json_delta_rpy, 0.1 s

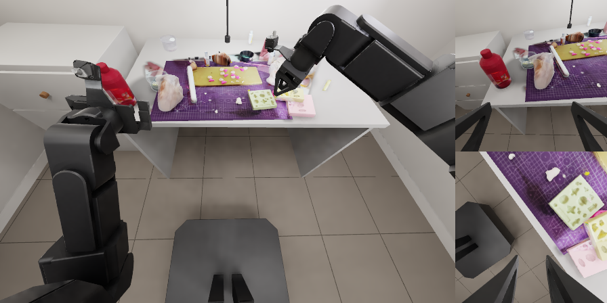R 610 -151 176, 15 21 -97, 81 -59 0, 35. L 516 275 196, 93 9 -35, 5 -99 -14, 99. Base. Camera 220 27 464, 50 -4 -87, -2 -100 3

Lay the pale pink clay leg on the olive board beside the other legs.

{"base": {"forward": 4.9, "left": 0.8, "turn_left": 0.0}}
